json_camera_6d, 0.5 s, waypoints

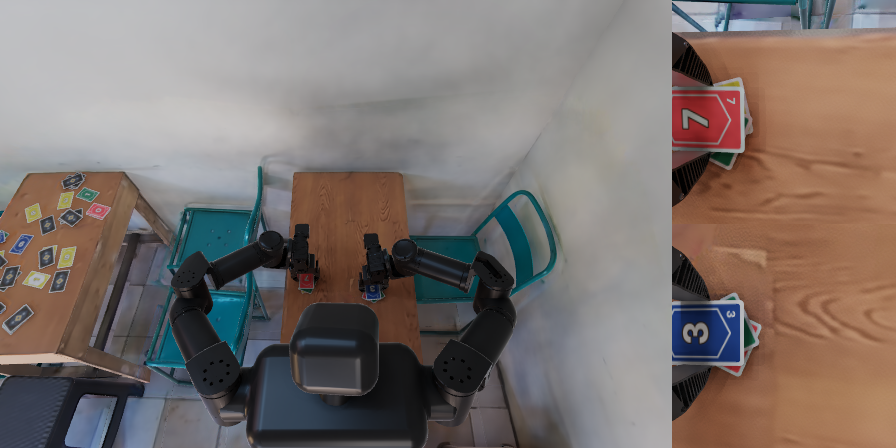R 132 231 1262, 3 53 85, 100 -7 1, 52. L -108 199 1291, 3 53 85, 100 -3 -1, 52. Camera 1225, -2 -53 -85
{"right": {"position": [0.132, 0.231, 1.262], "rotation": [-0.064, -0.844, 0.532, 0.998, -0.068, 0.011], "gripper": 0.052}, "left": {"position": [-0.108, 0.199, 1.291], "rotation": [-0.020, -0.845, 0.534, 0.999, -0.032, -0.013], "gripper": 0.052}}

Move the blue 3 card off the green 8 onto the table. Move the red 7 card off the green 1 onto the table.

{"right": {"position": [0.084, 0.201, 1.283], "rotation": [-0.099, -0.841, 0.531, 0.995, -0.100, 0.028], "gripper": 0.046}, "left": {"position": [-0.116, 0.253, 1.257], "rotation": [0.193, -0.836, 0.513, 0.981, 0.151, -0.123], "gripper": 0.045}}
